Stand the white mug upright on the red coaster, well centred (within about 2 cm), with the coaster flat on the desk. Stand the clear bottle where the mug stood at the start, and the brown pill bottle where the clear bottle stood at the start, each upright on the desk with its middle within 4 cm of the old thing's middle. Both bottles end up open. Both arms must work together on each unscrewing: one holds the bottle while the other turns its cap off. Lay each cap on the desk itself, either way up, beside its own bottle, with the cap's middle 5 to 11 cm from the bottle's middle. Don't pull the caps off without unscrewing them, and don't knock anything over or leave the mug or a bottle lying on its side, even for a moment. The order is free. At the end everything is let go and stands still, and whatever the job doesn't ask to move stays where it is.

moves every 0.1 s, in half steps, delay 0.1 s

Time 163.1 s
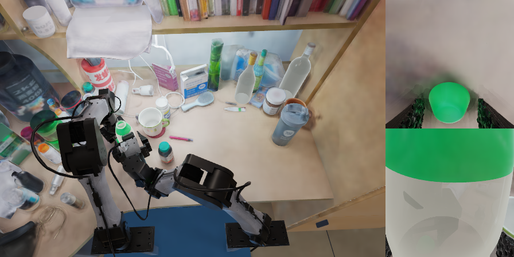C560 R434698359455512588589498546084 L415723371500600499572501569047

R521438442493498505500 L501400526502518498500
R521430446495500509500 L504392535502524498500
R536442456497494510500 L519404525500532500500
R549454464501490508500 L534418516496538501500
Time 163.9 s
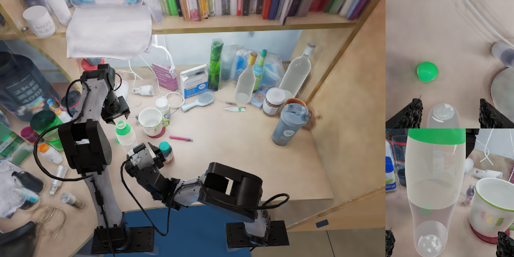C560 R448696345448519583584493554084 L421699381499600504587499550051

R552430504519472527500 L560450501499536510500
R548428506521468529500 L567458498497534512500
R554434505521466527500 L567464498496534514500
R552436504523466527500 L570468488496532514505
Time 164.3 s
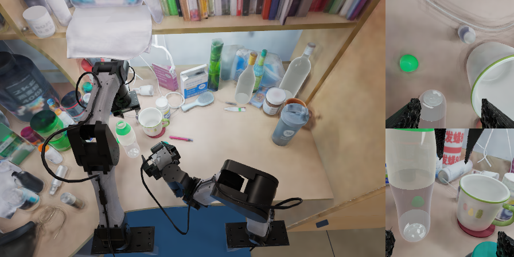C560 R460696346440516578578493562084 L433692383498600506595500533053

R550434502523464525500 L567472480496530514505
R548434502523464525500 L568474474496528514500
R527430495521470523500 L540474483499520512500
R525434495522470521500 L536474472501518508500
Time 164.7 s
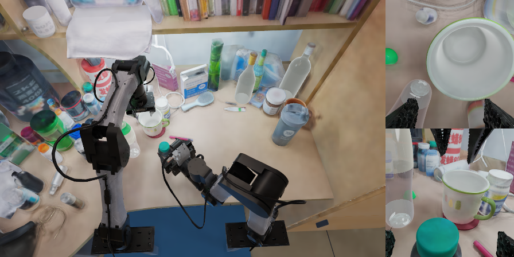C560 R473698350432512572572494569084 L447690380495600503599504516057

R531440496522468517500 L535476458503518506500
R552450506522468515500 L544478441503522506500
R534450500520474515500 L537468458509518505500
R525456495519470510500 L535460464514518498505
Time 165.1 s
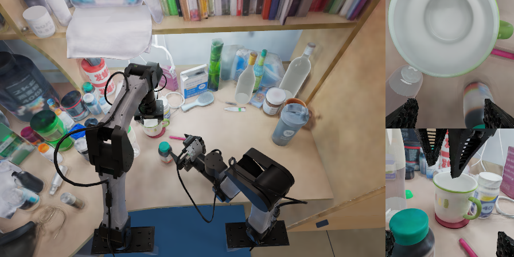C560 R482696353426508567567494574084 L455691372493600497600507506057

R529472497518468504500 L529468459513518496505
R542486505516470500500 L529476445509518493500
R532490502514474500500 L531476459509516493500
R517492494512472499500 L530478469511516491500
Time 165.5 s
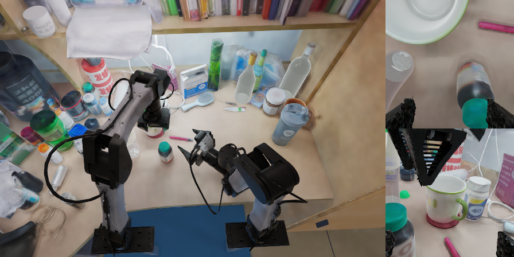C560 R490696357421506562561492579084 L459690363493600497600507497062

R511488493514474500500 L527484475509514491500
R516488500514478500500 L524488473507512491500
R512484503514480502500 L523486479509510491500
R507478505516482502500 L520484482509510491500
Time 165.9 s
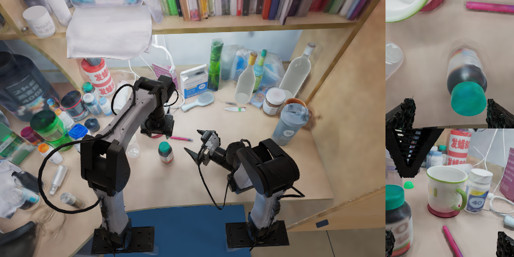C560 R494699357417508555555491583084 L463691358495600496599505491062

R503474506516484502500 L518482488509508491500
R503474508516486502500 L517480490509508491500
R503476510516488502500 L515482490509508493500
R504480513514490502500 L516482488509508493500
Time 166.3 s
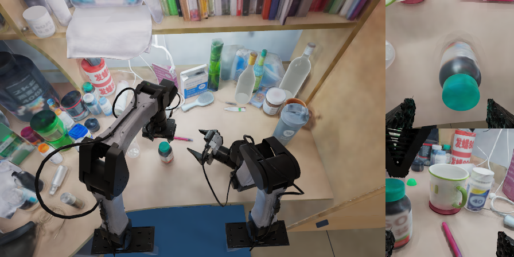C560 R496700357415508552551490586084 L465692355496600495599503488062

R504480513514490502500 L514482488509506493500
R503476510514492502500 L511480493509504493500
R499474508514492504500 L508478499511504493500
R495474505512492503500 L508478503511502493500
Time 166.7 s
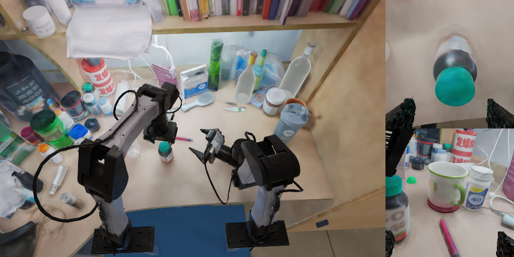C560 R497700358414508550549489586084 L466693353497600495599503486062

R497474508512494503500 L508478503511502493500
R497474508512496503500 L508478503509502495500
R499474510512496503500 L506478503509502495500
R497478508510496503500 L506480503509502495500
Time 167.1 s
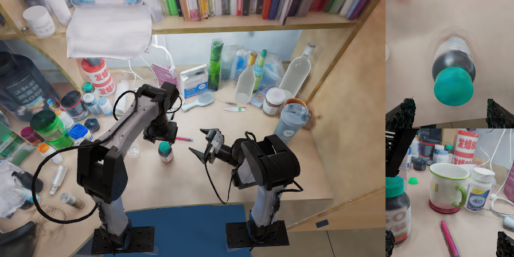C560 R497700358413507549548488587084 L466692353498600496599502486062

R500484504508498503500 L503486504506502497500
R498492500 L502494502
hold
hold
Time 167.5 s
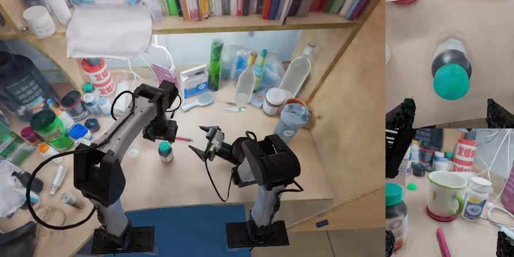C560 R497697359412503548547484587084 L467690353499600500599501485062

R500504500
R500504500
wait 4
L500520498
L500534496
L499542496
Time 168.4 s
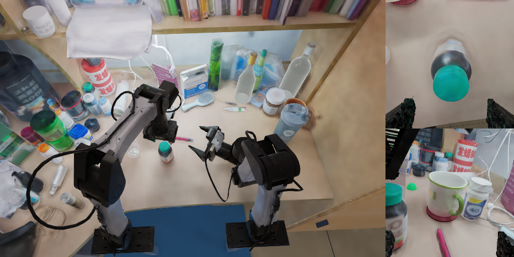C560 R497697359412503548547484587084 L467691353499600499599501485062

L502532500
L503522506
L503516506
L501514506
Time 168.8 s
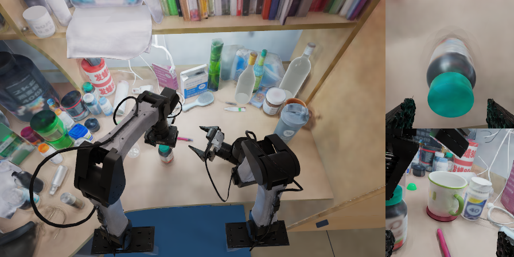C560 R497697359412503548547484587084 L467697351499600498599501485062

L500514504
L500514502
L500516502
L500510504
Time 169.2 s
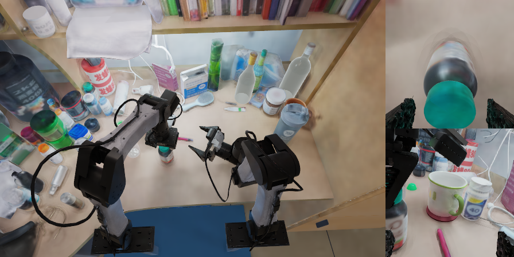C560 R497697359412503548547485587084 L467700351499600498599501484062

L500504504
hold
hold
hold
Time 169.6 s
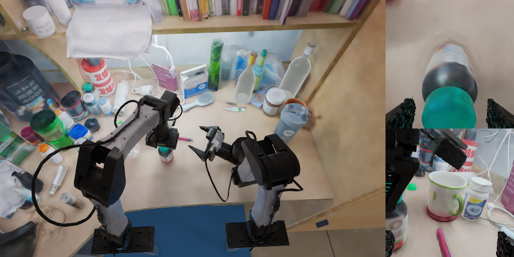C560 R497697359412503548547485587084 L467701352499600499599500484062

hold
L498498500500498500460
L498498500500498500460
L498498500500500500480
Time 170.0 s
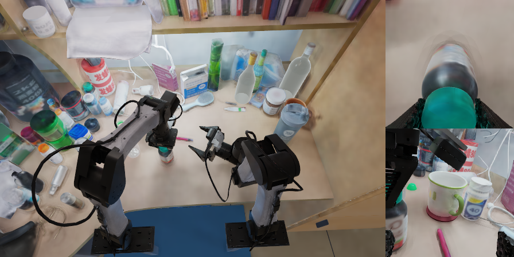C560 R497697359412503548547485587084 L467701352499600499599500484040

L498498500500500500485
L498498500500498500485
L498498500500500500485
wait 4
L500472500
L500446500
L503434504504516499490
L509432511506530497490
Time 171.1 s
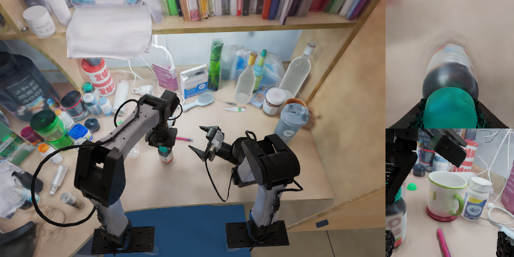C560 R497697359412503548547485587084 L467699352499600499599501484039

L514446514506544497490
L520454517506550499490
L530462522508554497490
L537468527506556497490
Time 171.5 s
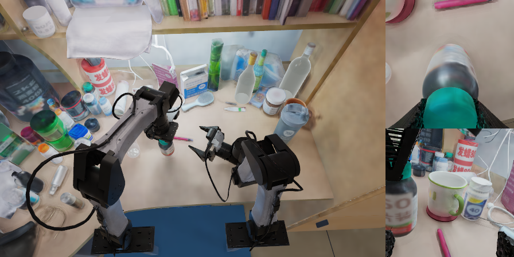C560 R497697359412503548547485587084 L469690355502600505594500467039

L541478529506556499490
L544486534506556499490
L542494531504554499490
L541498529502550498490
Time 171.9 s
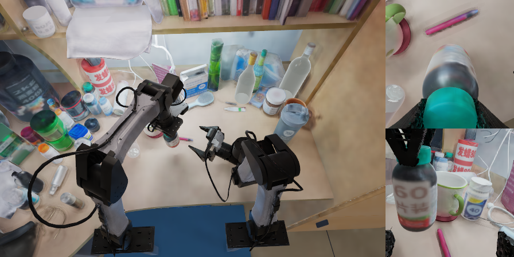C560 R497697359412503548547485587084 L474685360505599510583501444039

L537498527502542498490
L528502518500530498490
L526504515500526498490
L526504515500524498490
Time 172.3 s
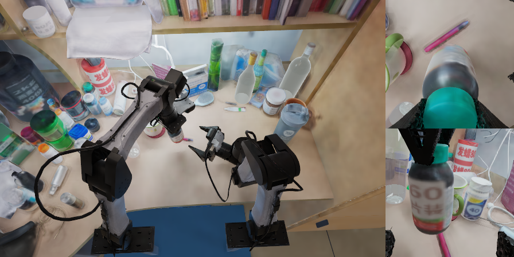C560 R497697359412503548547485587084 L478683363508599512572503431039

L530502520502524498490
L530502520502522498490
L532502518500522498490
L528504518500520498490
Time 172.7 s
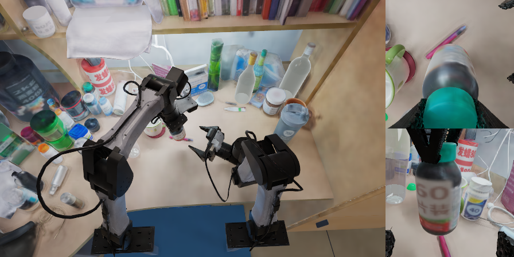C560 R497697359412503548547485587084 L480682365509599513565504425039

L525506513498516498490
L519510508498512498490
L519510506498508498490
L517510508498506498490
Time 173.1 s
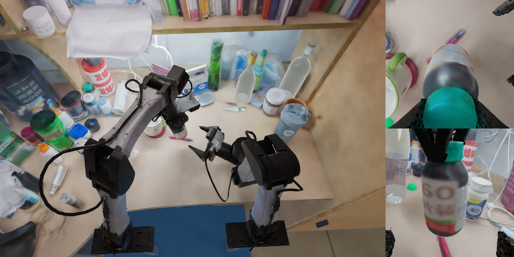C560 R497697359412503548547485587084 L481682366510599514561505421039

L517510508
L517510508
L517508508
L511504505
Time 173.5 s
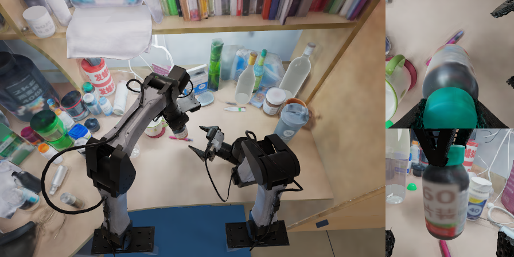C560 R497697359412503548547485587084 L482683366511599513560504420039

L505498505
L501496504
L501498504
hold
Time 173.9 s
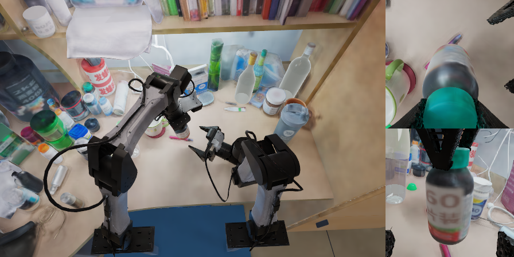C560 R497697359412503548547485587084 L483683367512599513559503419039

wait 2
R478500515
R460500527
R462498534
R461490540
